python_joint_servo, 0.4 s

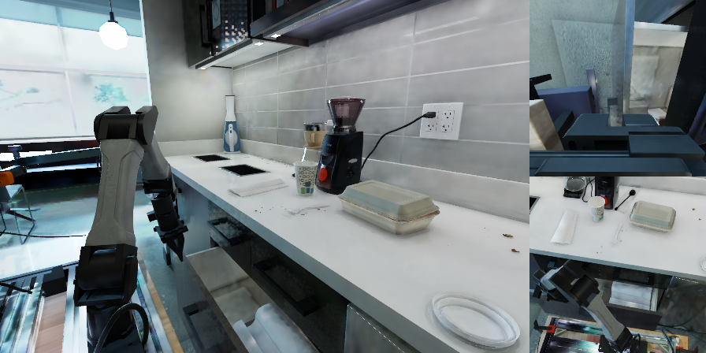R joints 62 123 73 -35 8 -25, 201 285 -133, 17 0 -99, 98 -5 17, 0. Camera -1 -460 287, 55 80 -23, 82 -57 -1
arm.servo_j([1.083, 2.148, 1.266, -0.609, 0.147, -0.439])
arm.gripper.move(0.000)

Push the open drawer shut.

arm.servo_j([1.080, 2.321, 1.238, -0.436, 0.143, -0.441])
